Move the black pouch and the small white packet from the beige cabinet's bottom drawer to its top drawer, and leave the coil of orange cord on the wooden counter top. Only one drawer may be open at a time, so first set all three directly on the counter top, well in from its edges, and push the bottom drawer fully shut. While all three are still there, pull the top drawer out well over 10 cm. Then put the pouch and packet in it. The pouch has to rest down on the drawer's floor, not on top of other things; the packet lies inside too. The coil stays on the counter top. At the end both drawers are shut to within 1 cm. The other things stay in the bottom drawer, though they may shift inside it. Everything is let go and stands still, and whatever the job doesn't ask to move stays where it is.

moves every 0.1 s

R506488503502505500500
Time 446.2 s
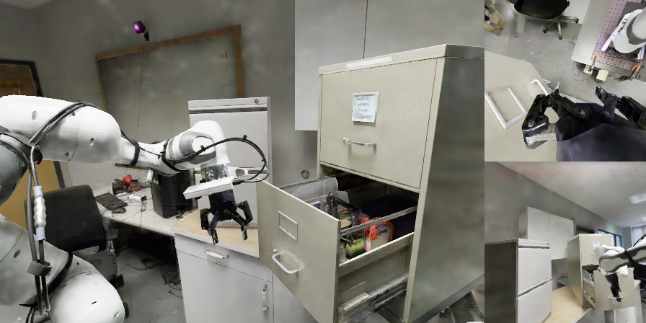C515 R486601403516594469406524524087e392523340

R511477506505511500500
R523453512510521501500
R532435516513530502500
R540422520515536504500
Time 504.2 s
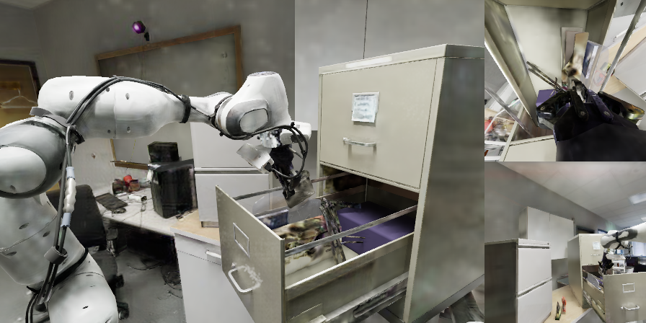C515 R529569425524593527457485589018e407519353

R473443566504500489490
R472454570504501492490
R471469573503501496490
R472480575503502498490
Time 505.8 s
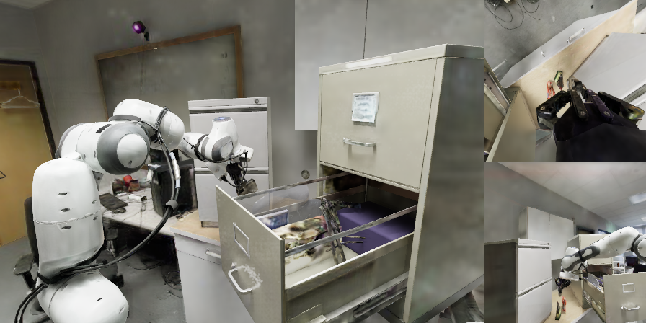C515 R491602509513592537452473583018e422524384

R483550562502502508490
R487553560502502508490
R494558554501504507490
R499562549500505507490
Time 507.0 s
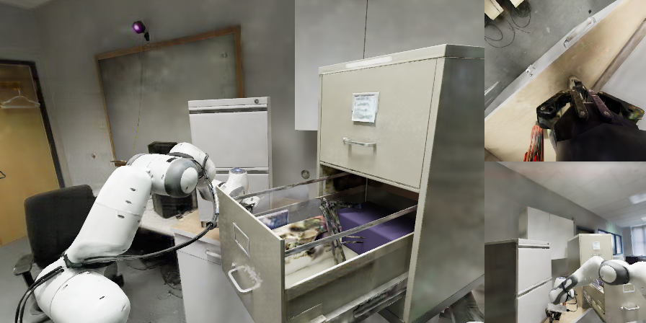C515 R492660528502596529464473589018e439550415

R514498510501503500490
R516502509500503500490
R515502508
R513502507
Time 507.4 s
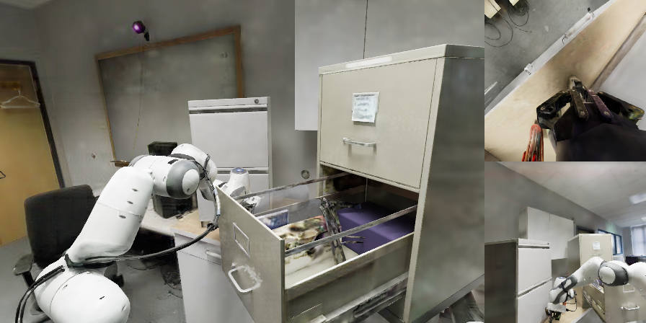C515 R494660529502595530465472589018e440551415

R510502505499502500528
R509502503499502500528
R508501503499502500527
R508497504499502500519
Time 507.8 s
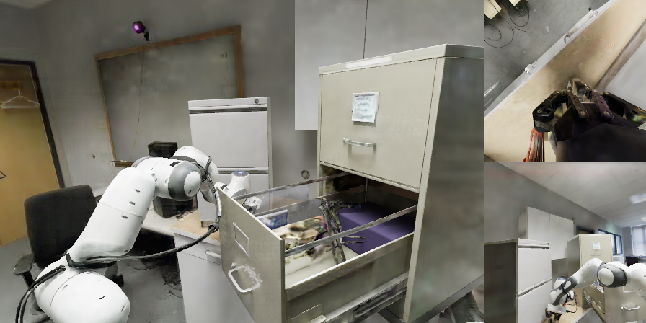C515 R495664529502596529465473590041e441553416

R506489506500502499509
R503486505
R499488502
R497493499
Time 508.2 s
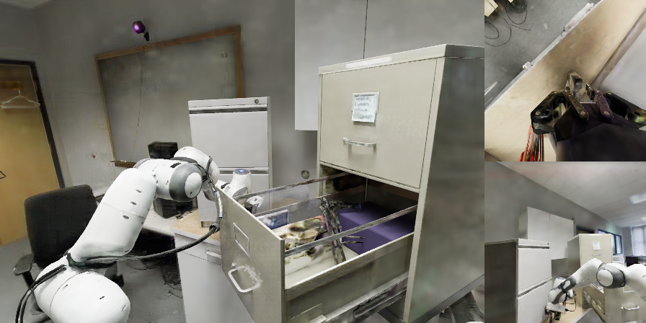C515 R497661531503595530467472590046e441554417

R496497496
R497498495
R498499494
R499498495
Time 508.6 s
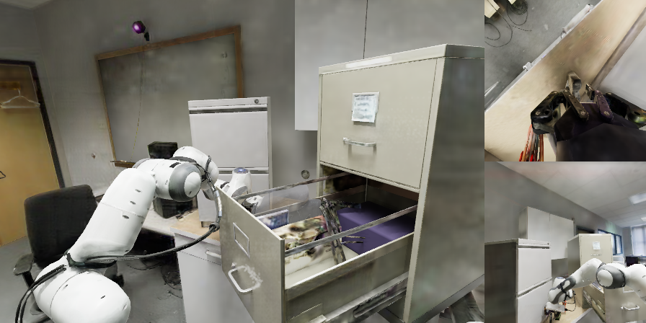C515 R496661531503596529467473590046e441554417

R499498495
R499499496
R498500496
R499501497
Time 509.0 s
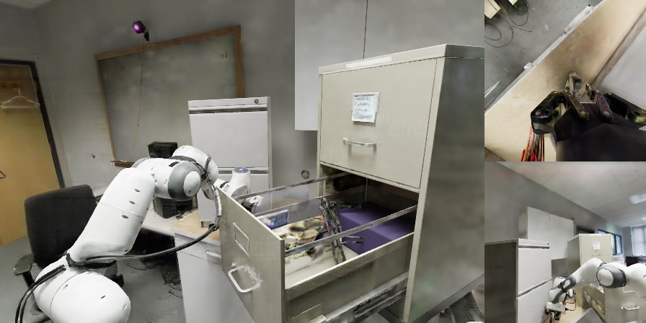C515 R496661530503596529467474591046e440553417

R499501498
hold
hold
hold
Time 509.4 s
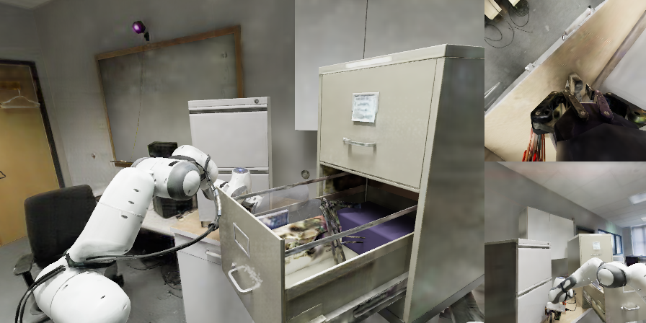C515 R496661530503596529467474591046e440553417

R501500502
R501500502
R501500502
R501500502
R501500502
R501500502
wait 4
R500485495
R499470490
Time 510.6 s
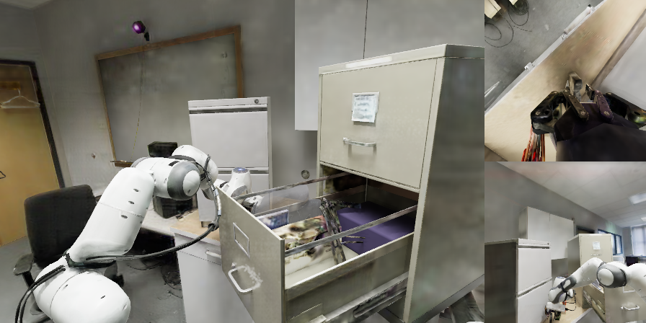C515 R496660530503596529467473590046e440552416

R494449474500502500495
R489434456500505501495
R481429436499509501489
R475430422498512502493
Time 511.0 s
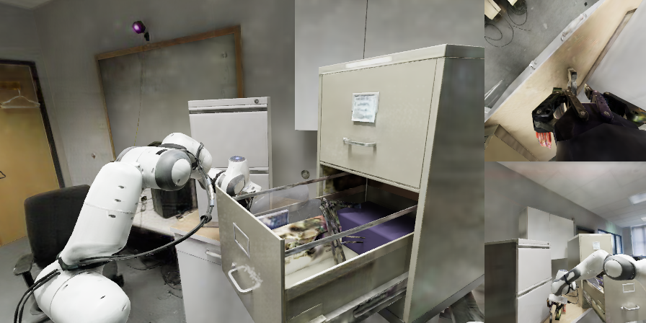C515 R496645526506595532469471591039e436543409

R470434414497513502487
R467438410497514502493
R467441411498515501487
R466442412498515501493
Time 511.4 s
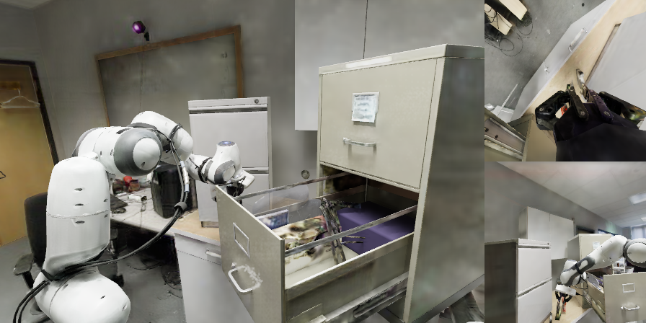C515 R489623502511595530483472594021e423526387

R466443413499516501488
R466443414500516501493
R467444415502517501488
R468446415503518501493
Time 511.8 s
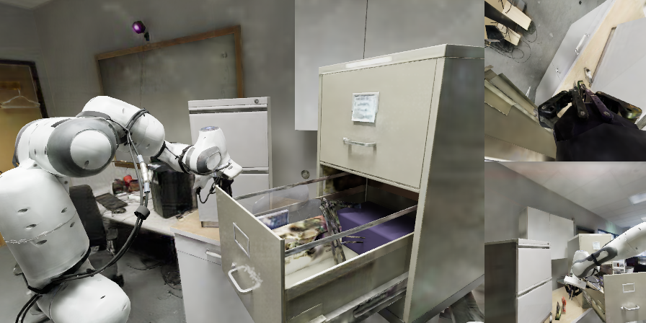C515 R481606481515595529499471596009e409520364

R471452418504518500491
R473457421505518500500
R475463424506520500493
R476466427507521499500
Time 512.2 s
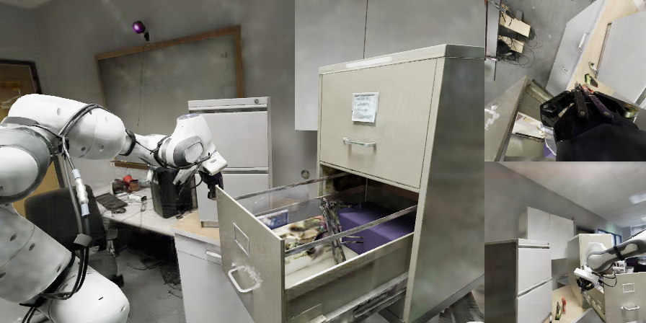C515 R475593460521593531516466592001e394523341

R476471427509523498500
R476474427511525498500
R479477425513527497500
R481479423514528497500
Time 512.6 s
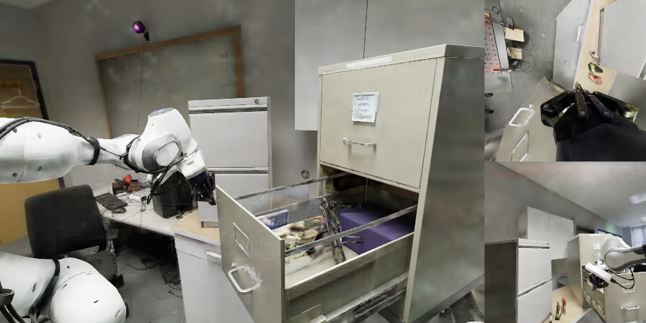C515 R470586440530589535537456581000e377534324

R487482429514527497500
R491484435514526497500
R499487442513524497500
R505489448512523497500
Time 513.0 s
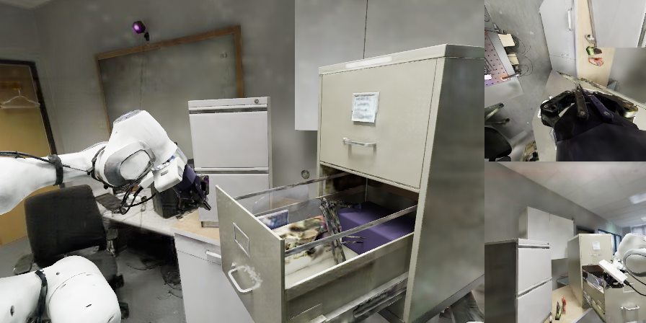C515 R469582422542583537554444563000e359551315

R510491456511520498500
R512492462510518499500
R508493475507512500500
R504494486505507500500
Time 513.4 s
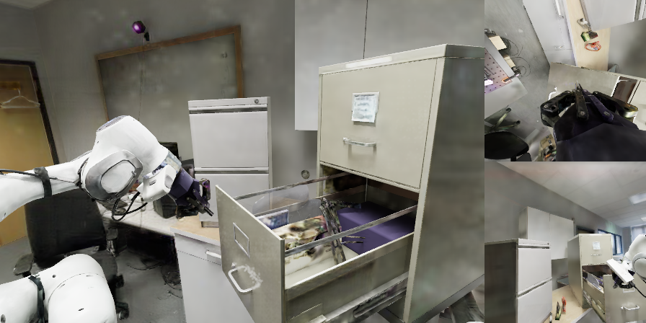C515 R472581412550579535562439549000e349561316

R501494494503503500500
R500494498
R500494499
R500494499
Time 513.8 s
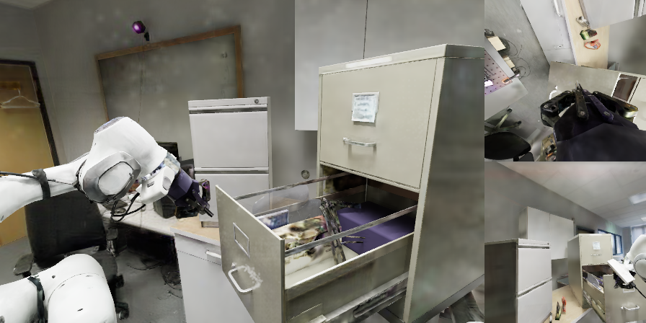C515 R472581411551579535563438547000e348563317

R500494499
R500495500
R500496500
R500497501
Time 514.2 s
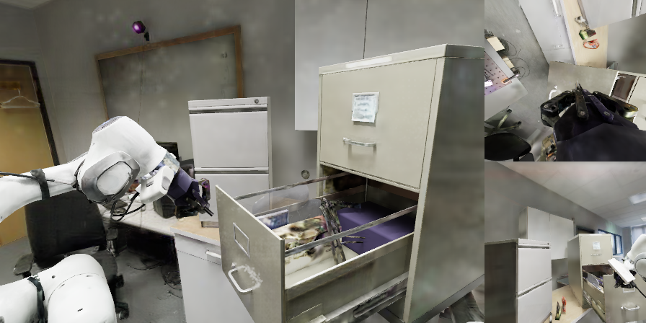C515 R472580410551578536563437546000e348563317

R500498501
R499499501
hold
hold
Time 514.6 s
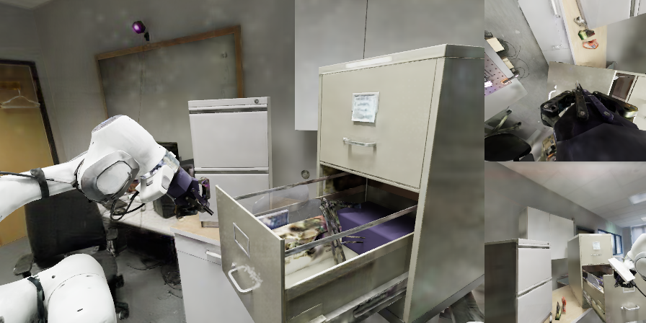C515 R472579411551578536563437545000e348563317

hold
R506501503
R512501505
R517501507
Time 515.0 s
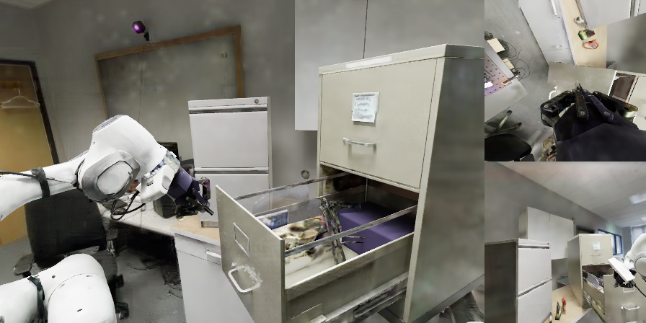C515 R473579411551578536564437545000e348562317

R522500510
R525500511
R527500512
R531500513
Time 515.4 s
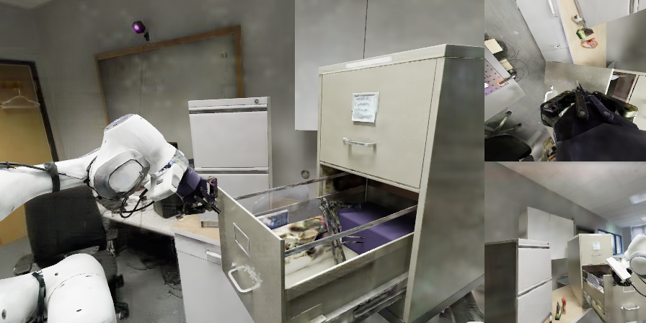C515 R478579413551578537564437544000e351555320

R534500515
R540500518
R547500522
R554500526
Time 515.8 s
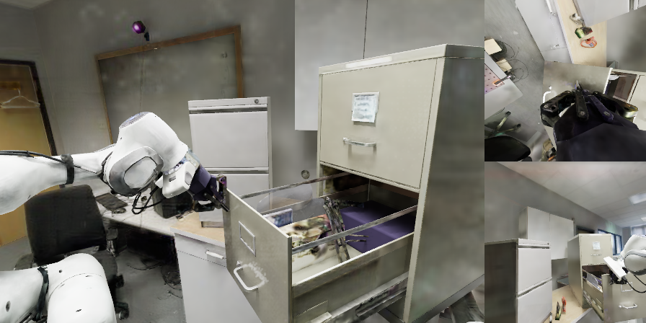C515 R484579416550579536565439544000e357547324

R559500528499500497500
R569500532500500497500
R576500536500501497500
R586500541500501496500
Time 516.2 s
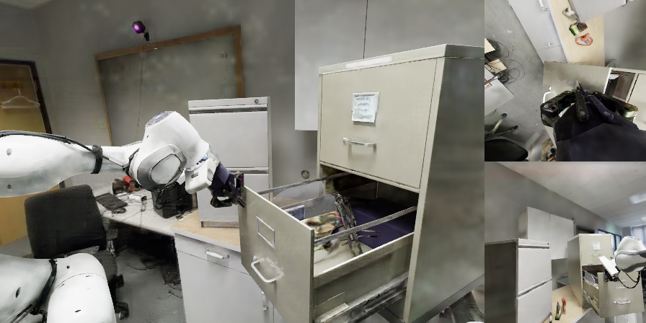C515 R498579422551578536566438543000e367535332

R594500544499501496500
R600500547500501496500
R604500549500501496500
R606500550500501495500
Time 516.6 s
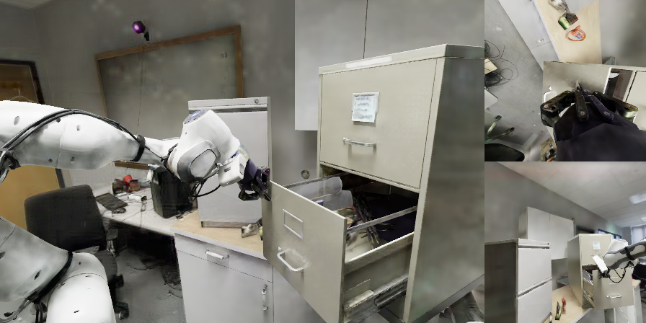C515 R518579432552578535566437541000e386523345

R606501550500501495500
R606501550500501495500
R605501549500501495500
R596501545501501495500
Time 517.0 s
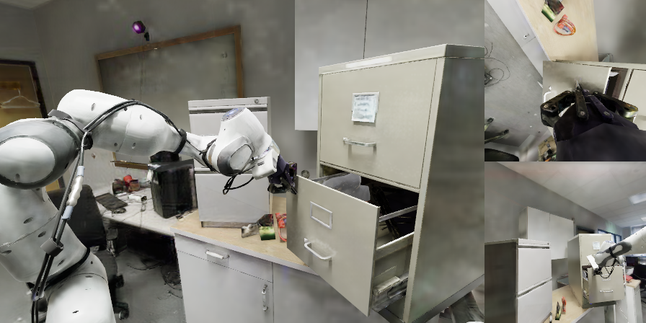C515 R541579443553577534567437539000e407519359

R588501541501501494500
R573501534501500495500
R559501529500500495500
R548500526500499495500
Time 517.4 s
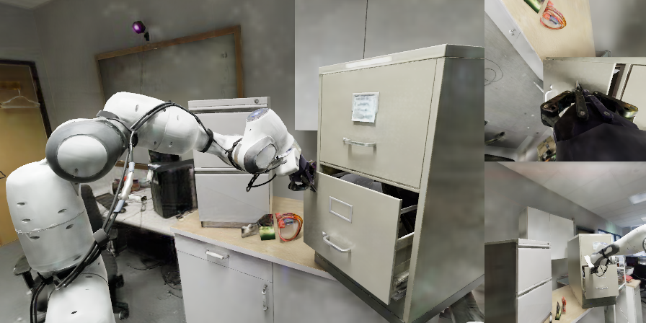C515 R557580447555577533567436537000e420521368

R500500500500500500500
R500500500
R495501499
R494501501
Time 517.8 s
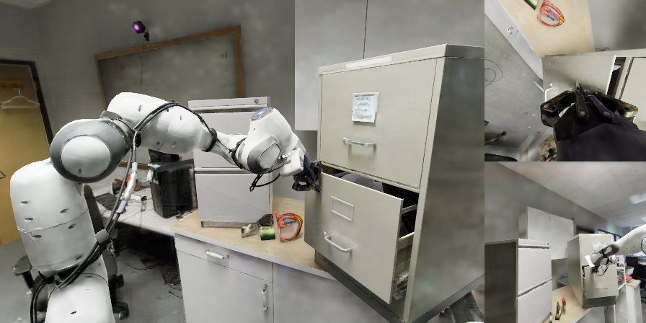C515 R559580446555577532568436535000e422521368

R492501504
R491500506
R491500507
R491500507
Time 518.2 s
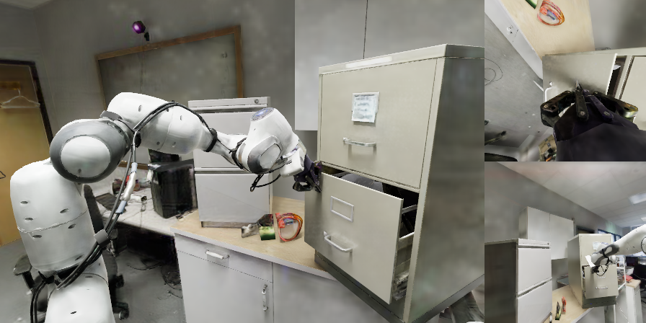C515 R559580446555577532568436536000e422521368

R491500506
R492501505
R494501502
R497501500
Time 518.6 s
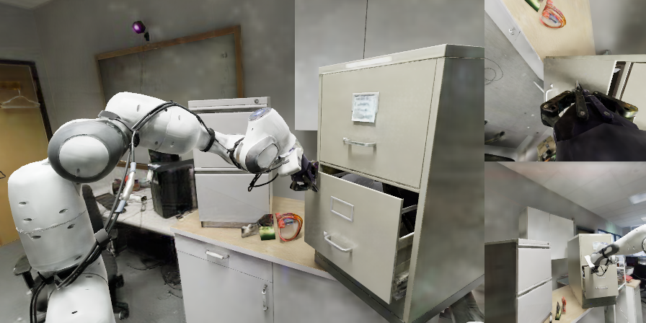C515 R557580447554577533567436538000e421521368

hold
hold
R502499500
R502499500
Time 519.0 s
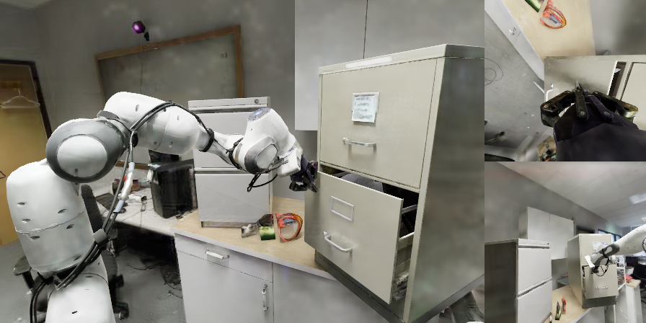C515 R557580447555577533567436537000e421521367

R502500500
R502500500
hold
R508500503
R514500506500501499500
R521500509
R527501512
R532501514500501498500
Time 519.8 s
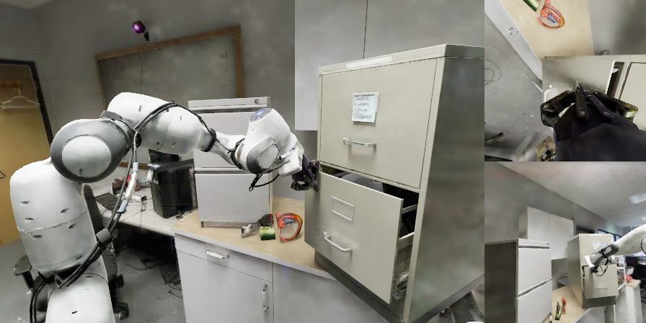C515 R559580448555576534567435537000e422521368

R534501515
R539501517
R543501519
R545501520500500497500
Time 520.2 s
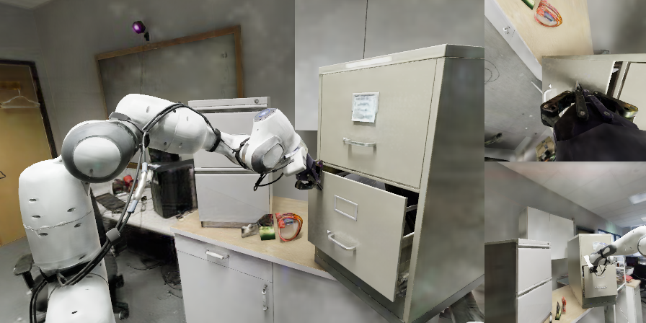C515 R563580450556576533566435537000e425522370

R546501521
R546501521
R546501521
R545501520500500497500
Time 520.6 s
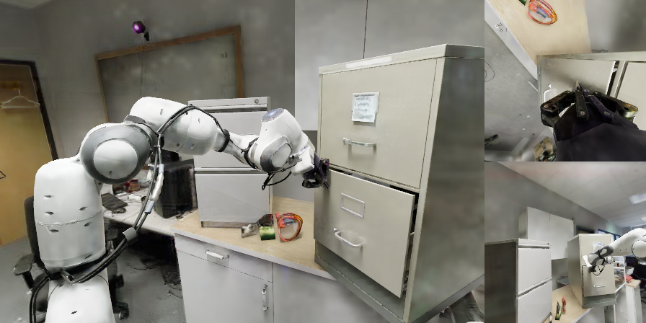C515 R569580453557575534565434537000e431524374

R544501519
R537501516
R530501513
R524501510
